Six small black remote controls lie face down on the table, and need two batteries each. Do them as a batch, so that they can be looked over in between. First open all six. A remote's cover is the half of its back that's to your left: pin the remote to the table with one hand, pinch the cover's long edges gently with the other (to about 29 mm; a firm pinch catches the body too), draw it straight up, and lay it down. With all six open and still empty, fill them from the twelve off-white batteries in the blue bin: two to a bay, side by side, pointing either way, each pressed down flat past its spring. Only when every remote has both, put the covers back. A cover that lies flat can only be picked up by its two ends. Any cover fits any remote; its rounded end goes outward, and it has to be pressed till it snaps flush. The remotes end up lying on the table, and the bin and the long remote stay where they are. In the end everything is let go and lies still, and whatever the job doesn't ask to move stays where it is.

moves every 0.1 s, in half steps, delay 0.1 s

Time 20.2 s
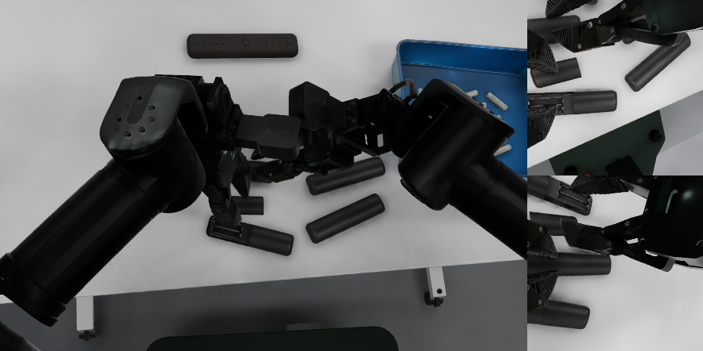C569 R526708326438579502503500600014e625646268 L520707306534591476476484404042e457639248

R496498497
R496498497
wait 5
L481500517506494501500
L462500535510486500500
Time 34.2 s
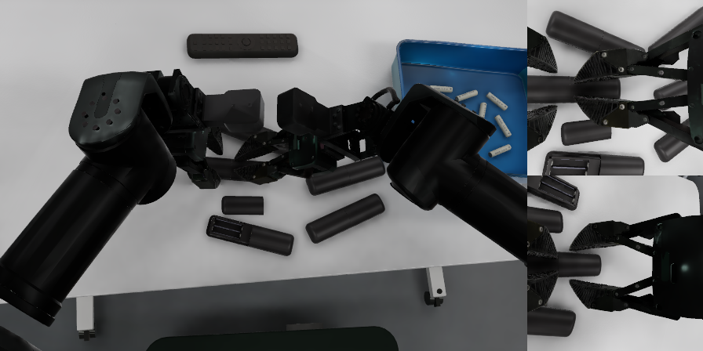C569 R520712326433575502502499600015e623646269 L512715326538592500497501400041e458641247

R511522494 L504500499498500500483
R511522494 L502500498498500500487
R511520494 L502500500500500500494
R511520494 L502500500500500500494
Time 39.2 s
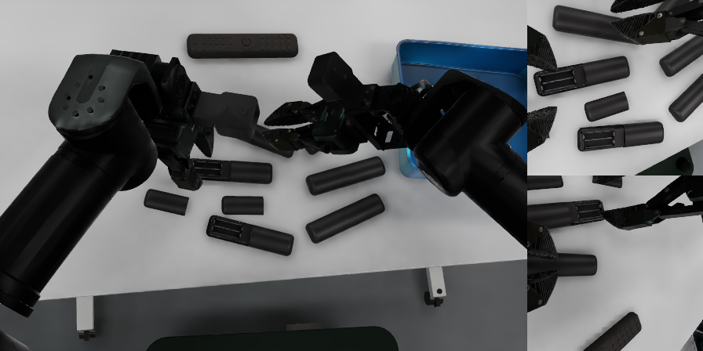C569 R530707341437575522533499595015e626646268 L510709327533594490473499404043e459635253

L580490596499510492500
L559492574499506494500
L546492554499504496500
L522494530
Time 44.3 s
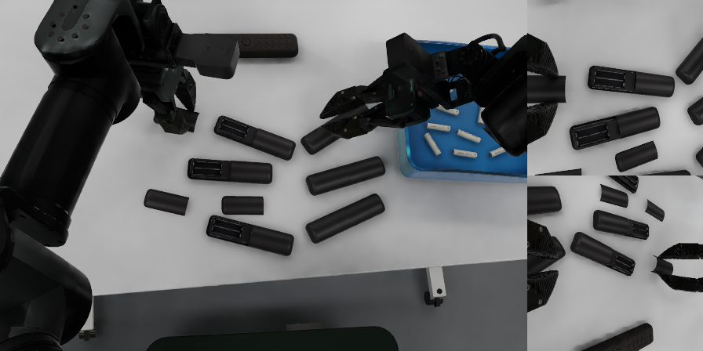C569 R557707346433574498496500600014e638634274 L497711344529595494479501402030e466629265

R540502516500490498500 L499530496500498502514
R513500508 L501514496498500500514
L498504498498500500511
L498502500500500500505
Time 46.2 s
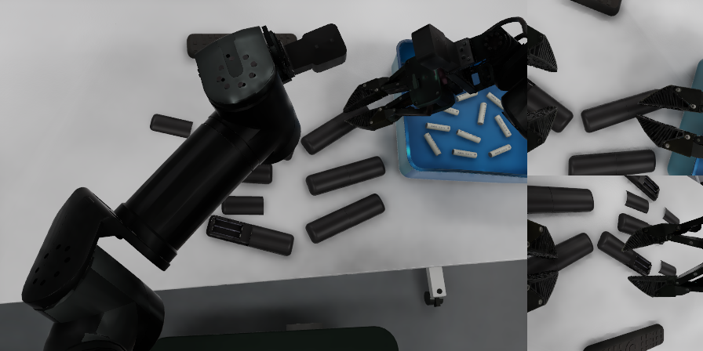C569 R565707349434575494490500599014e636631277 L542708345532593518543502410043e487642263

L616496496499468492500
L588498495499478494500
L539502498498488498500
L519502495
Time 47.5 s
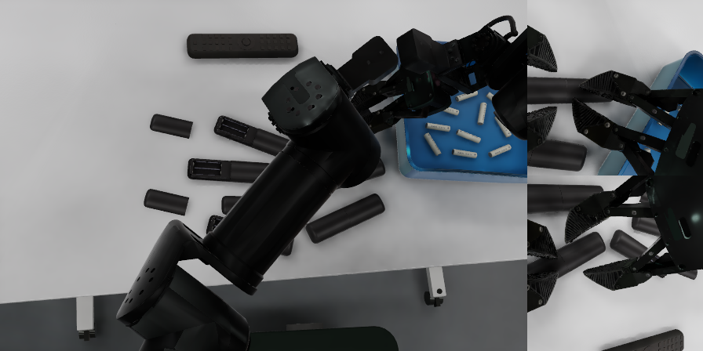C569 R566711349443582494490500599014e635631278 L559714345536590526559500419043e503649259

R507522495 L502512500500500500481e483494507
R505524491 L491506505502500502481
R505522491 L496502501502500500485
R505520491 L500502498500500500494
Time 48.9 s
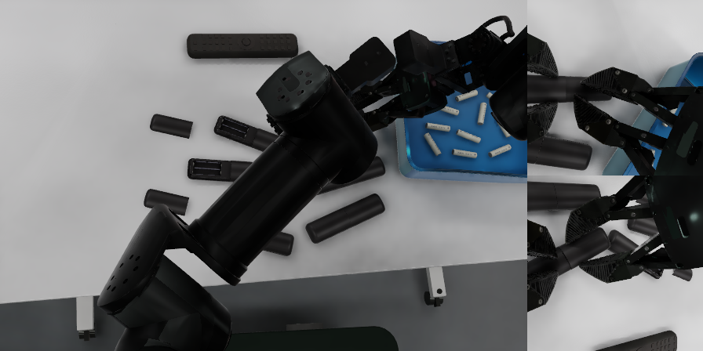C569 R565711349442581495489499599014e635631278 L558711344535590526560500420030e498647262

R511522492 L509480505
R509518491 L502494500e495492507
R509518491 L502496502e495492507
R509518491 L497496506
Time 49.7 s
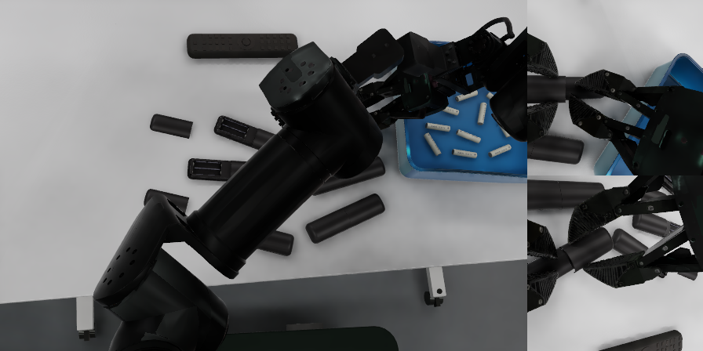C569 R566712349442581495489498599014e636631277 L559707345536589527559500419030e497645263

R509518491
R509518491
R509518491
R509520491
R509520491
R510492485 L477500515498496502500
R512464478 L457500530498492502500
R511462429499508494500 L422496557497486504500
R501470391501514494500 L402496570495482505500
R500488385501510496500 L388494582497480506500
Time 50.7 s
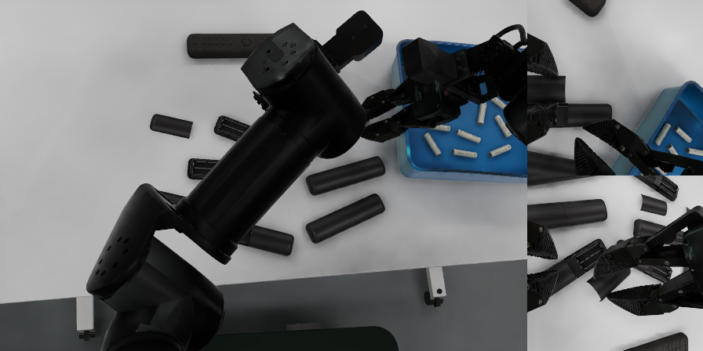C569 R569708341446584498496500600014e645630273 L549708352533591527564500423030e496641266

R495494412500504498500 L388492582497480506500
R496492461 L409516563495480505500e500448536
R494492487 L436536545495482503500e517454531
R495492503 L469544519497488504500
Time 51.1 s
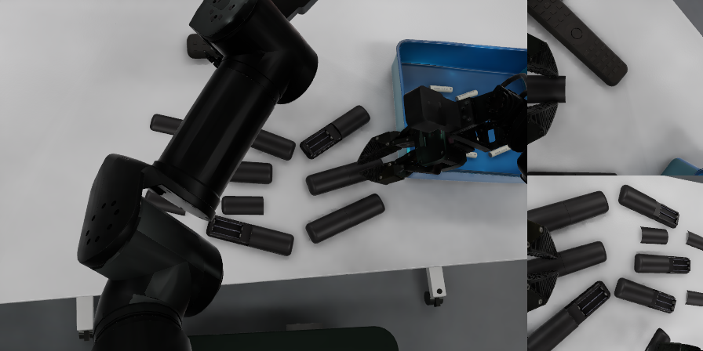C569 R570708326448586499499500600014e656631265 L529711367525593528574500433030e496632274

R495494503 L489542504497492504500
R495494503 L506526499498498500514
R493494503 L502512498498498500514
R496496501 L500500502500500500511
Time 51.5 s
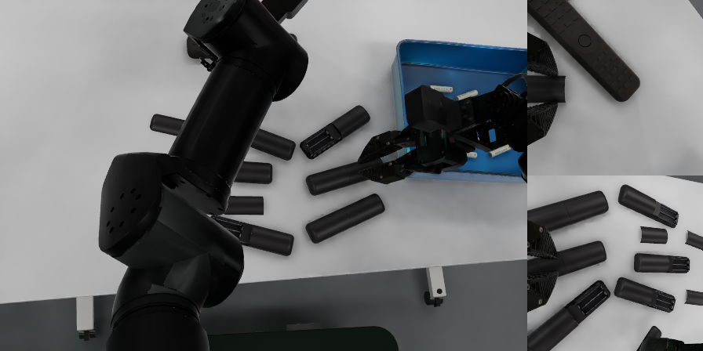C569 R570708327448585499499500600014e656631265 L527717368523593528577500436039e500629275

R496496501 L502500500500500500505e492496501
R496498501
R498498500 L493498503
hold
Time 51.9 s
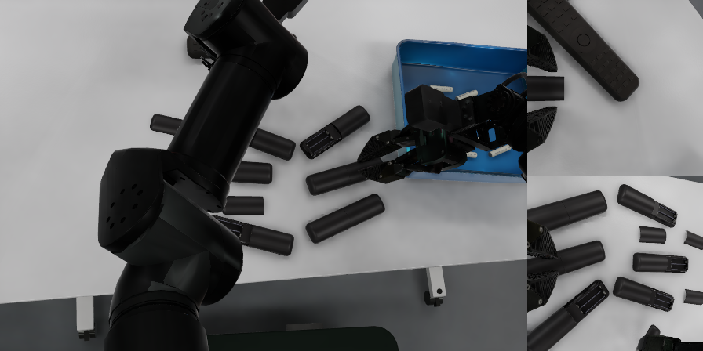C569 R570707327448585499499500600014e656631265 L528716368523593528577501436043e499629276

L502502498
hold
hold
hold
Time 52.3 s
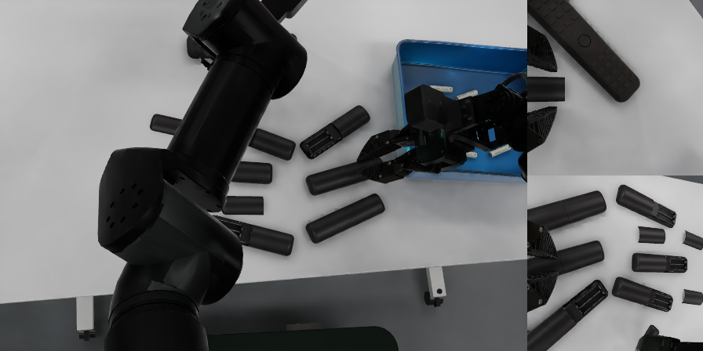C569 R569707327448585499499500600014e656631265 L528717368523593528577500436043e499629276

hold
hold
L503476496
L505454495
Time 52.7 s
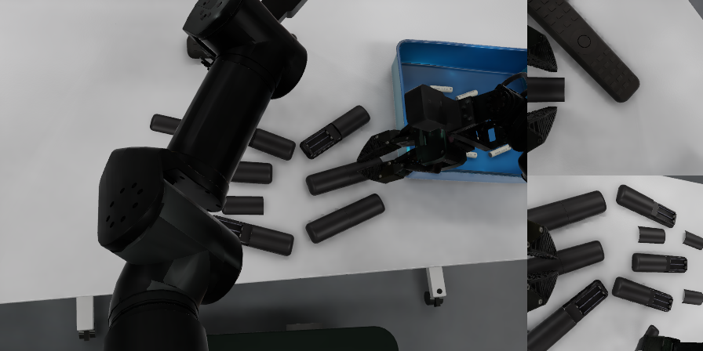C569 R569707327448585499499500600014e656631265 L527716368523593528577500436043e498629275

L538454461505516495500
L564468425505530491500
L577494397505536491500
L577504395505536493500
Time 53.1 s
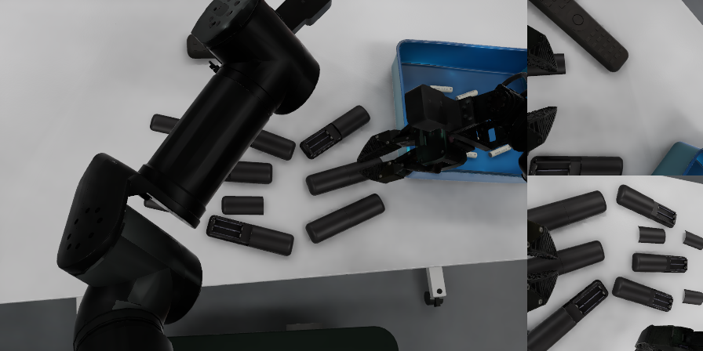C569 R569707327448585500499500600014e656631265 L538707356531591527566500425043e488636269

L582506389504536490500e452534456
L582504391504536490500e457526463
L570502402505534493500
L572504404505532493500
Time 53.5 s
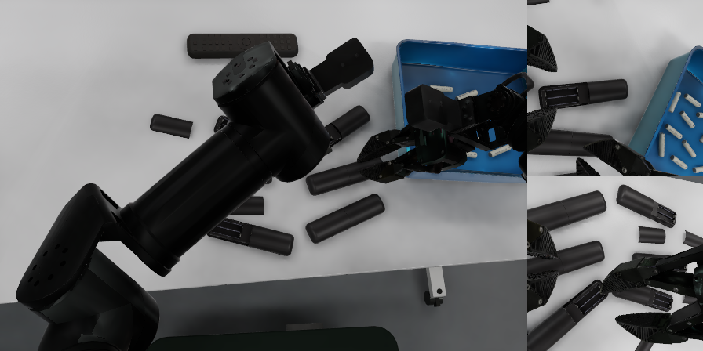C569 R569707327448585500499500600014e656631265 L552707338541588522548500412043e480642262

L554504423503524494500
L539502443501518496500
L518500473500508498500
L508500489
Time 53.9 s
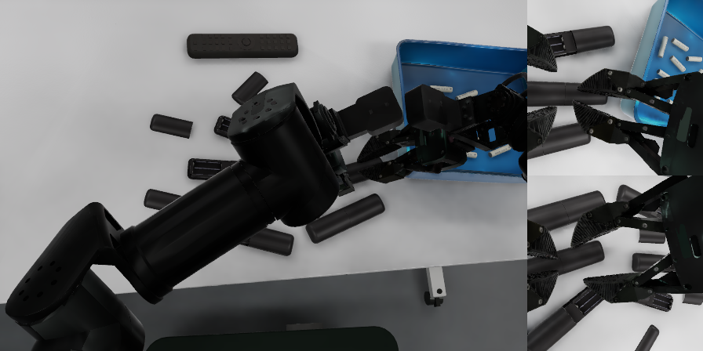C569 R569707327448585500499500600014e656631265 L562708325547586517534500406043e477645258

hold
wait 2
R500514500 L502512498
R498530500500500502500 L502522498
R501536494 L500530498
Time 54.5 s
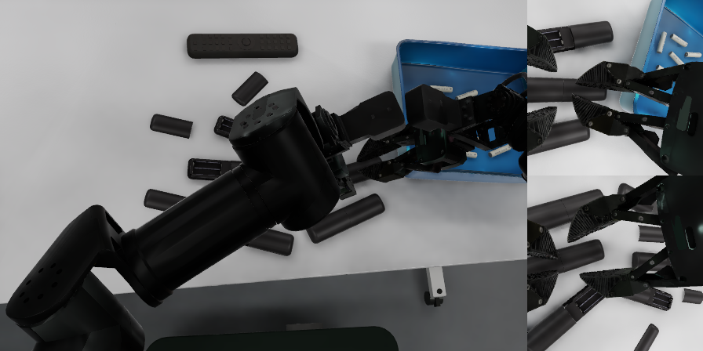C569 R569709327447585500499499600014e656631265 L562709325548586517534500406043e478646257

R504530490 L500530498
R505524493 L500526498
R507524491 L500520498
R509522491 L500514498500500500481
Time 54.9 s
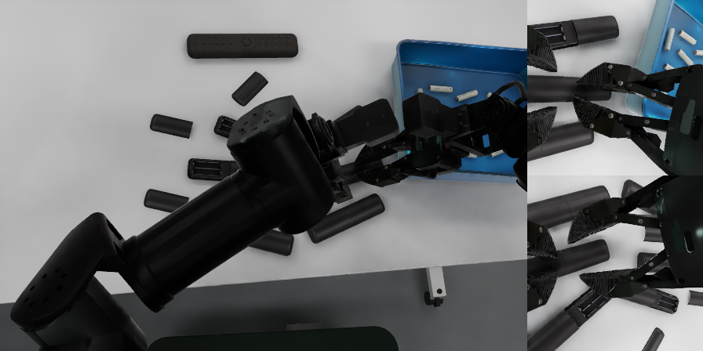C569 R569712327446584500499499600014e656633264 L562714324548586517534500406043e478647256

R510520489 L500510498500500500481
R512520490 L500506498500500500485
R512520490 L501504496498500500494
R512520490 L501504496498500500494
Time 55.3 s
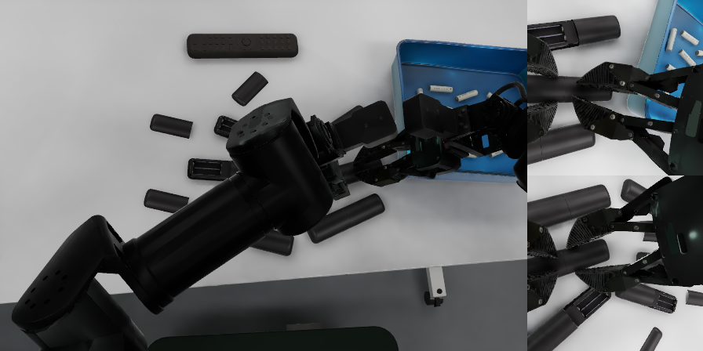C569 R569712327445584500498498600014e656633264 L562715325548586518534501406030e478647256

R512520490 L501504496498500500494
R512520490 L501500496498500500505
R512520490 L501496496
R512520490 L501486496
R512520490 L503476496
R513520492 L504464501
R517522495499502496500 L508454503
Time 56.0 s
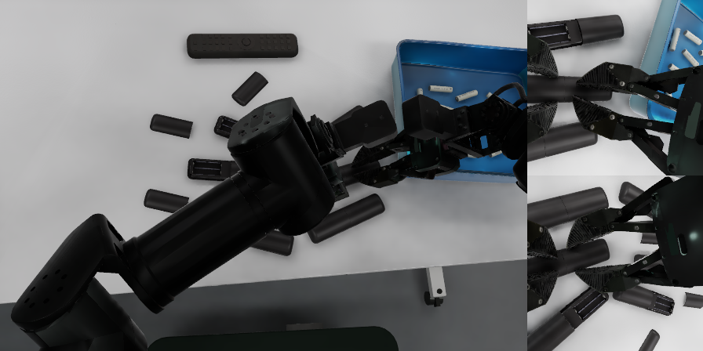C569 R568711326444583500497499600014e656633264 L561713324546587517535499406030e478646256

R521524495499504494500 L511456506
R519522495497504493500 L509468505
R514520490497502495500 L504486503
R514520490 L502492502
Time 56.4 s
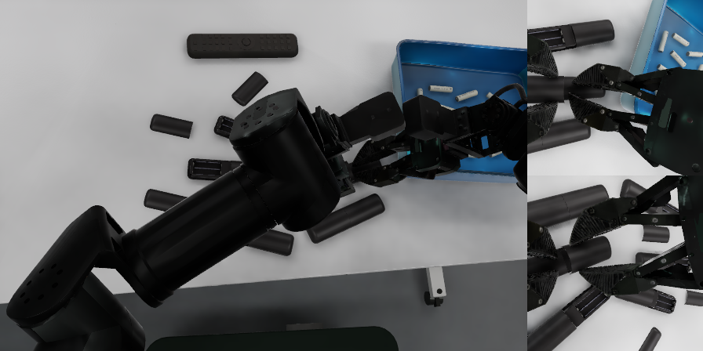C569 R569712327445584501499498600014e656633263 L562708324548586517534500406030e478645258

R514520490 L499494504
R514520490 L499494504
R514520490 L502494502
R514520490 L500496502
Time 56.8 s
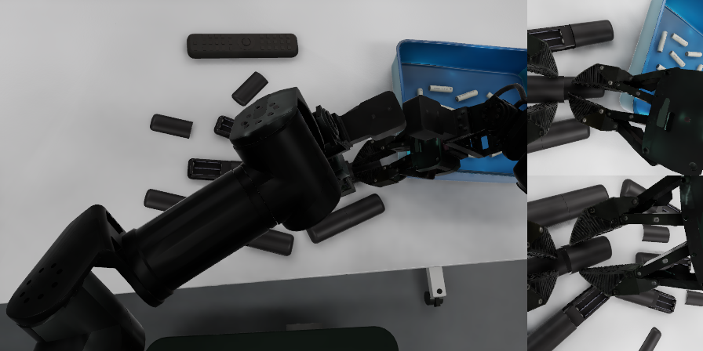C569 R569712327445584501499498600014e656633263 L562708324548586517534500406030e478645258

R514520490
R514520490
R514520490497502495500
R514520490497502495500
R514520490
R514520490
R514520490
R507508495 L488500526500492502500
R500496500 L473500555500484502500
R499480494496498497500 L451498596497472504500
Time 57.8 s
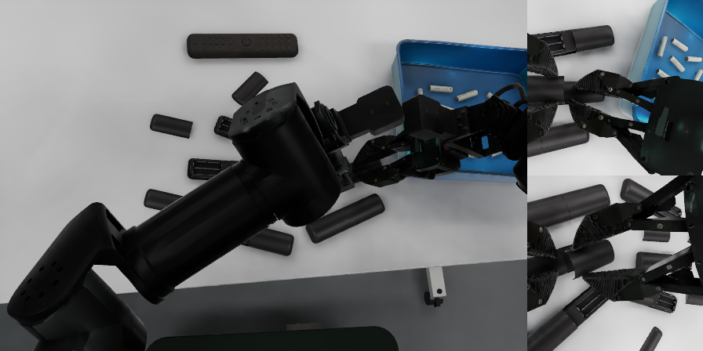C569 R569712327446584501499499600014e656633264 L561707327547586518537500407030e479644259

R496466487498492500500 L436498622497464506500
R496472463497474506500 L432494635497460508500
R497484441496456510500 L435494634497460506500
R503502432497452508500 L446514611497462506500
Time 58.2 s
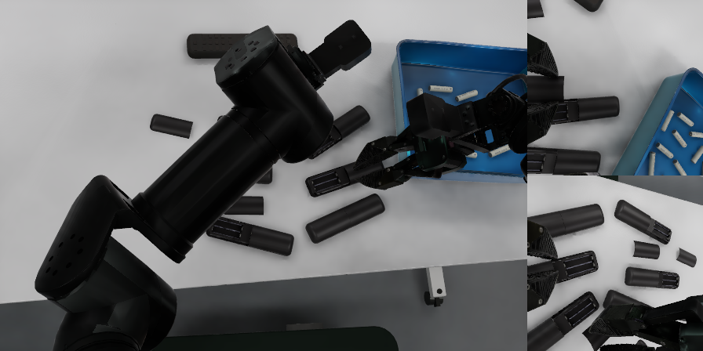C569 R568706321444582492486500599014e657631264 L548707351538589526558499419030e486639266

R502506436499456508500 L456536586497464506500
R502508450499466506500 L482548540497474504500
R506508464498476502500 L496546512498484502500
R503506482498488500500 L505532497498494502514e509494505
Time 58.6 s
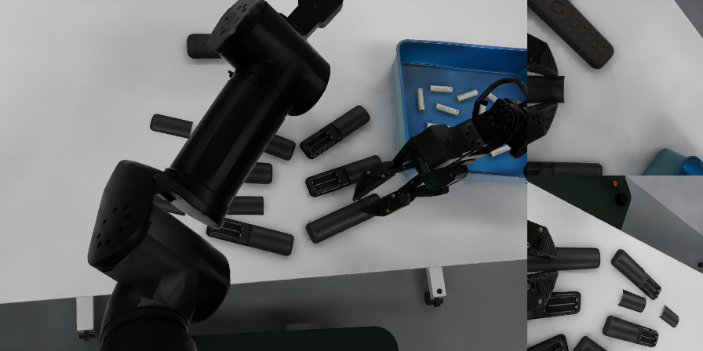C569 R568707309444579475458499591014e658630264 L541713366529590533574501433030e497634272

R499502496 L499520494498498502514e497490506
L491504503500500502511
L491504503500498502505
L496504499
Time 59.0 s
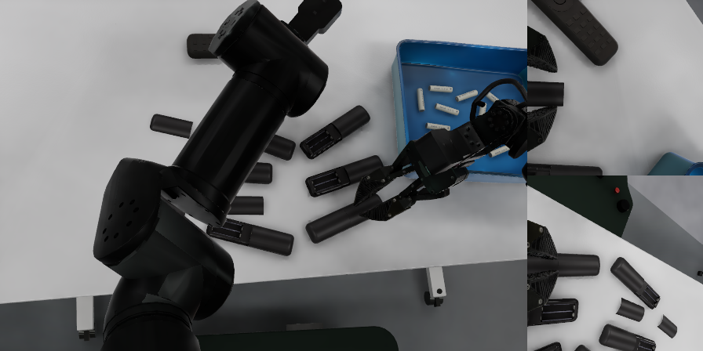C569 R568707308445579473456500590014e658630264 L542716365528590533576500435042e498633273

hold
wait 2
L501476492
L504448484
L523450443502512498500
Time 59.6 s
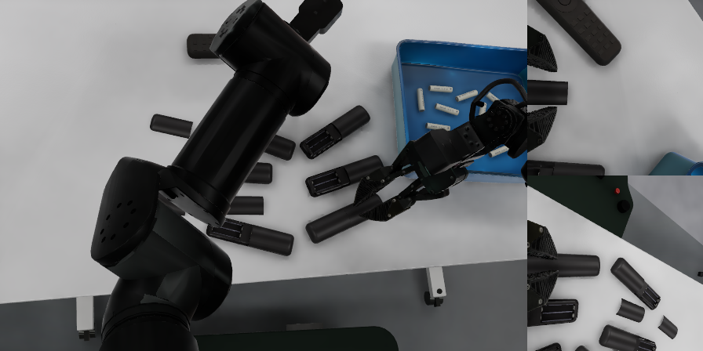C569 R568707308445579473455500590014e658630264 L542712363527591532576500435043e495635271

L536472396502524498500
L541498365500528498500
L542504363502526498500
L544506361502526498500
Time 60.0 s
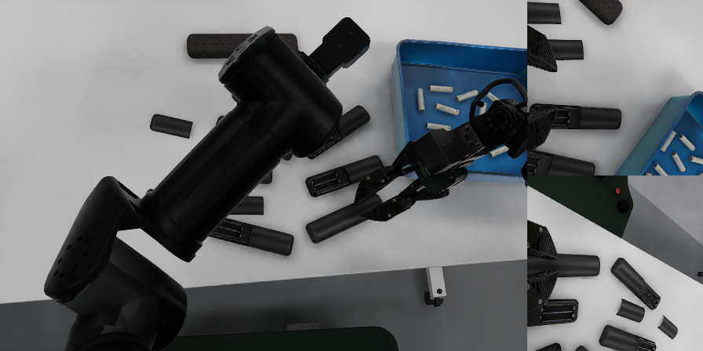C569 R568707308445579473455500590014e658630264 L550707341534590529564501423043e485643263

L546506359500526498500e457530449
L543504365500524498500e462522456
L536502374500524498500
L530502399500518498500
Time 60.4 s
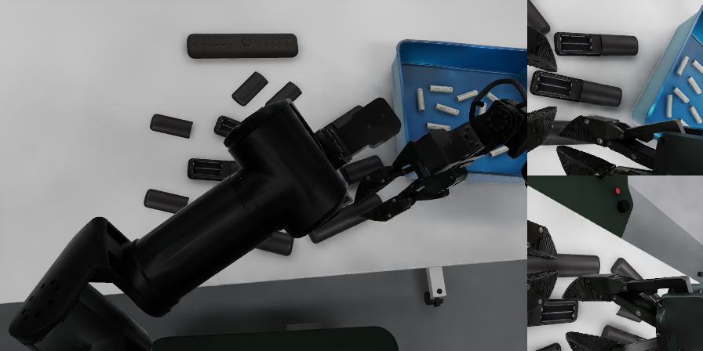C569 R568707308445579473455500590014e658630264 L559707314540589523550500413043e478649254

L522504426500514500500
L512502463500506500500
L504502486
hold
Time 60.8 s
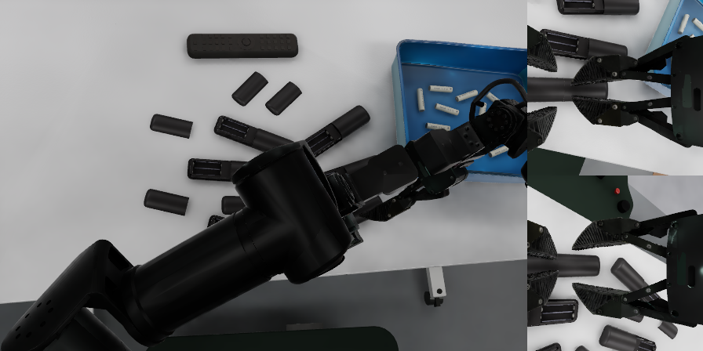C569 R568707308445579473455500590014e658630264 L562707305541589521545500411043e477651250

hold
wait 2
R498514498 L500512500
R498530498 L500522500
R501532496 L496532497
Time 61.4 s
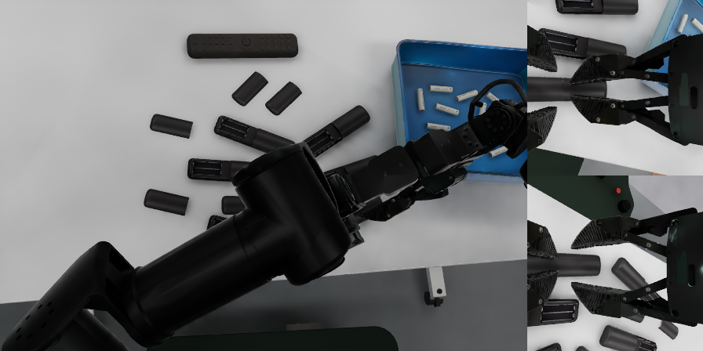C569 R568709308445579473455500589014e657631264 L562709305542588521545500411043e477651249

R505528495 L496534497
R509522495 L496528497
R511522494 L496522497e491492505
R511520494 L496514499500500502481e489490508
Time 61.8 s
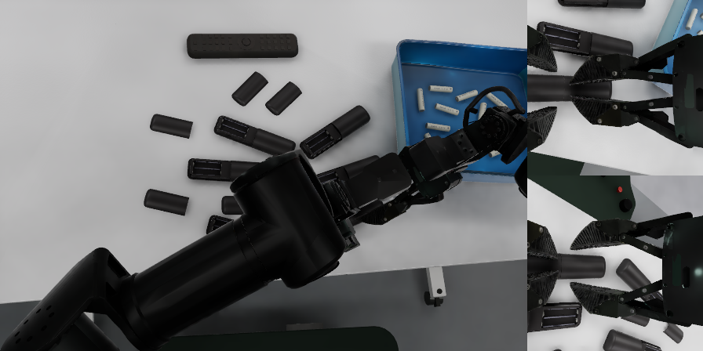C569 R568712308445579473454499589014e656632264 L563714305542588521545500411043e476652248

R511520494 L493508503500500502481
R511520494 L498504502500500500485
R511520494 L500504498498500500494
R511520494 L500504498498500500494
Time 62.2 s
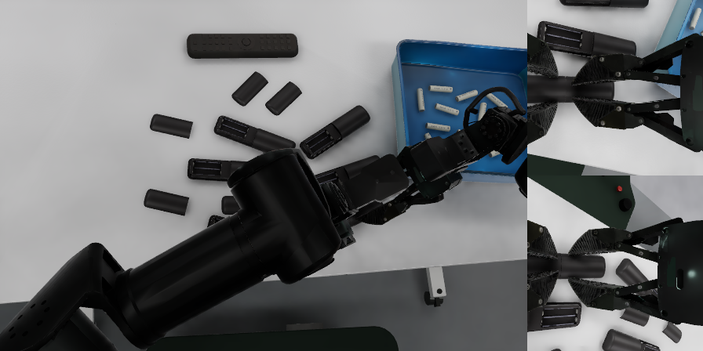C569 R568712308444578473454498589014e656632264 L562715305541589521545501411030e475651249

R511520494 L500504498500500500494
R511520494 L500500498500500500504
R511520494 L500496498
R511520494 L500486498
R511520494 L500476498
R515520496 L506464501e495486517
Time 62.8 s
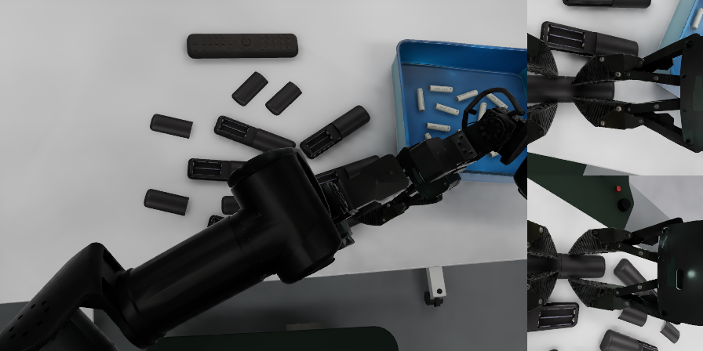C569 R567712307444578472454498589014e656633264 L561714305540589521546500411030e475650249

R520522499499504494500 L510456504e497482522
R522526499499504494500 L513458508
R523526497499504494500 L513468508
R517518497499502496500 L500492502
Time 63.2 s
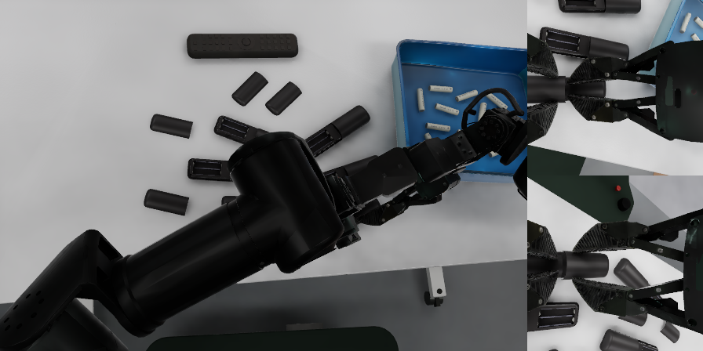C569 R567712308444578473454498589014e656633264 L562708305541589521545500411030e474649252

R517518497499502496500
R517518497497504495500
R517518497497504493500
R517520497499502494500
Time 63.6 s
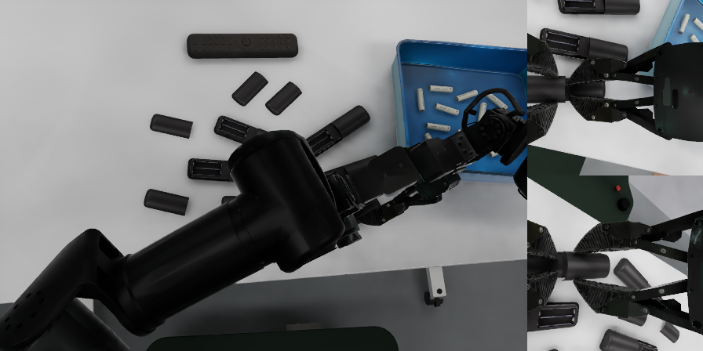C569 R567712308443578473454498589014e656633264 L562707305541589521545500411030e475649252

R517518495
R517518497
R517518497
R517518497
